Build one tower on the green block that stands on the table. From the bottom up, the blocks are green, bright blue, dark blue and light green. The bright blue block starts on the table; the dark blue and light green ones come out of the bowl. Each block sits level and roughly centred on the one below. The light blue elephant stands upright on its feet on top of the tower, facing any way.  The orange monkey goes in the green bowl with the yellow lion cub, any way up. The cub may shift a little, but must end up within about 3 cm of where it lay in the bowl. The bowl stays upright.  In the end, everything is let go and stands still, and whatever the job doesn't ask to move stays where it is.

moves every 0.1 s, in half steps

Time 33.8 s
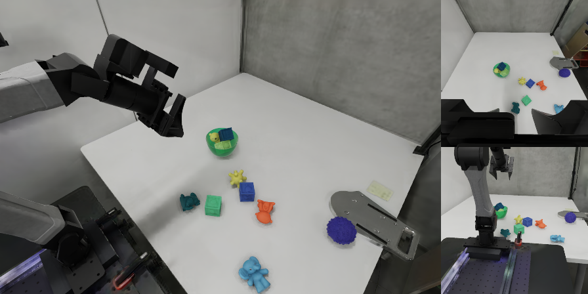C544 R466587364555565552570498429074

R515512499497494501500
R530526498495488503500
R551544498492480504500
R563564502488472504500
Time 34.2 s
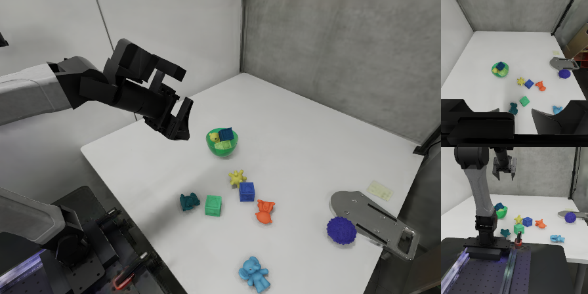C544 R471590362552567553572498431074

R559564507488468504500
R556564510490466505500
R558560511491464503500
R564560511493462502500
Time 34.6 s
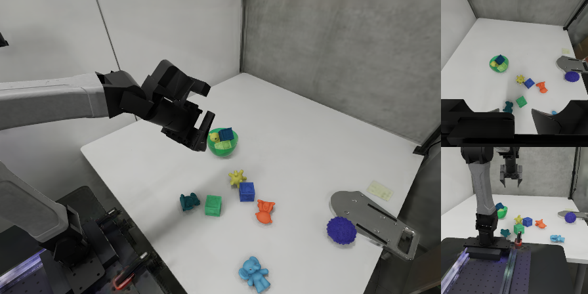C544 R481600362542572555581497441074

R566564510493462502500
R563568508491462501500
R561570508491464501500
R559570507493464502500
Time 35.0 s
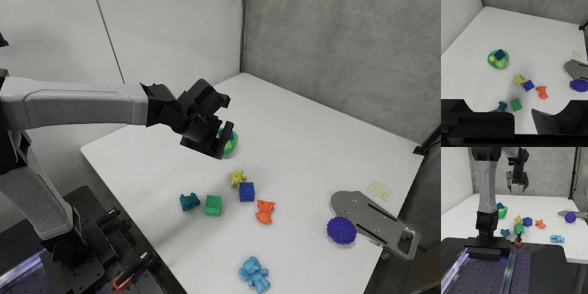C544 R491610362532576557589497454074

R559572505493466502500
R560574503493468502500
R556580504492468504500
R550584502492470506500
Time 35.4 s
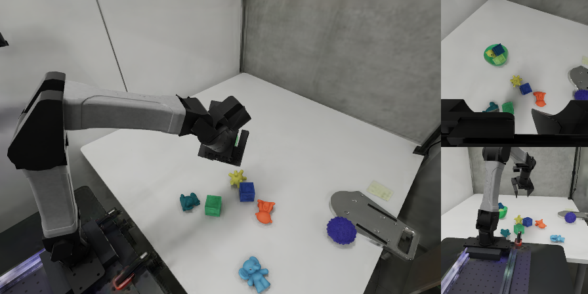C544 R502620363525578558594495467074

R546586501489470507500
R541590497489472509500
R537592496490472509500
R534594494490474509500
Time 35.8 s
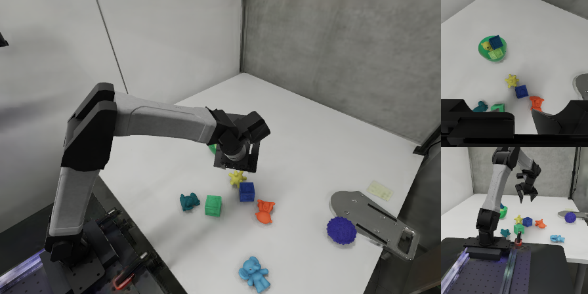C544 R512631364517580557597494478074

R532598494490476511500
R532598494490476511500
R527594494492478512500
R511576491494484511500
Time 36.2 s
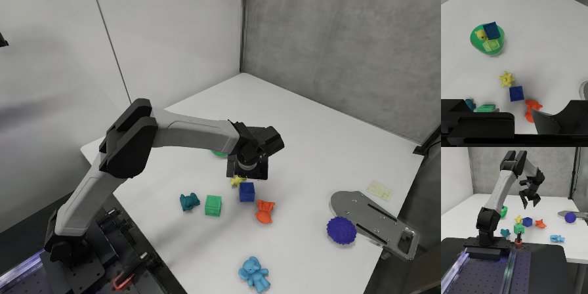C544 R520643365511582556599495488074

R501568490494486513500
R499560491494488511500
R504558495495490509500
R498560493496490511500
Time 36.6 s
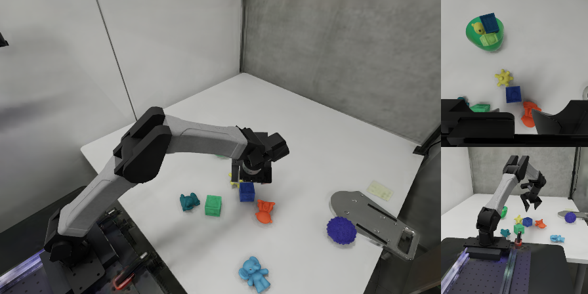C544 R523648365508583555600494493074

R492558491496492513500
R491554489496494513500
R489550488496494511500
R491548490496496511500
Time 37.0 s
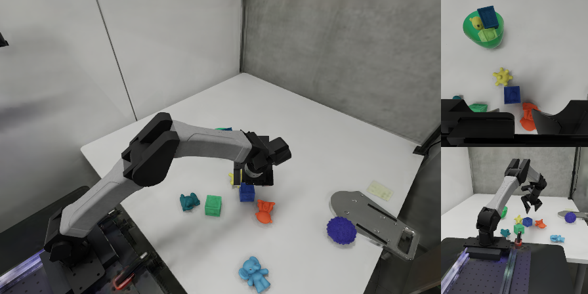C544 R525652365506584554600495496074

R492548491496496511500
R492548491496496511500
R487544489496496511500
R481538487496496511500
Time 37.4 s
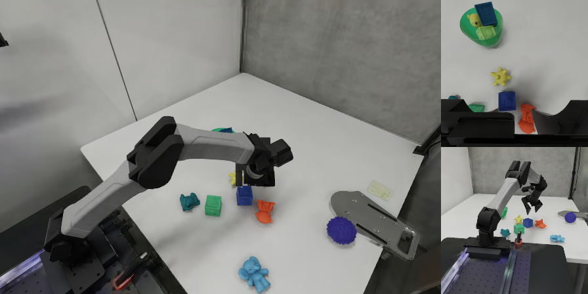C544 R526654366505584554600495497074

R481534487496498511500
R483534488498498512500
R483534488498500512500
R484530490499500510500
